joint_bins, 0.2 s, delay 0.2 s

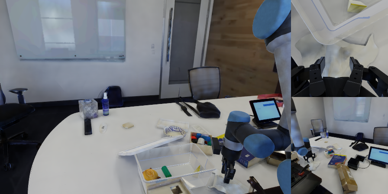R joints -192 -57 146 -179 -90 -72, 355 61 72, -1 0 -100, 87 -50 -1, 51. Camera -142 603 661, 90 -28 -34, -29 -96 4

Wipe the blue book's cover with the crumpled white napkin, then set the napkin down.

128 129 128 127 128 128 153
